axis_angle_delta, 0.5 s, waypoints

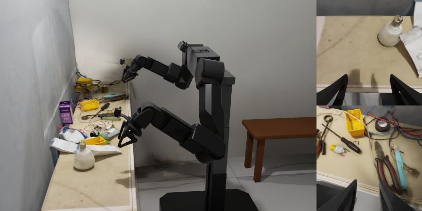R 509 -455 145, 65 17 -74, 25 -97 0, 35. L 530 448 153, 67 1 -74, 1 -100 0, 70. Base. Camera 507 1775 787, -9 -93 -34, -100 10 0

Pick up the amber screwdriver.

right position: 0.0 0.0 0.1; rotation: -0.08 -0.97 -0.21 1.0; gripper: 3.6
left position: 0.0 0.1 -0.1; rotation: -0.82 0.00 0.57 0.9; gripper: 7.0
base: 2.5 0.4 0.1
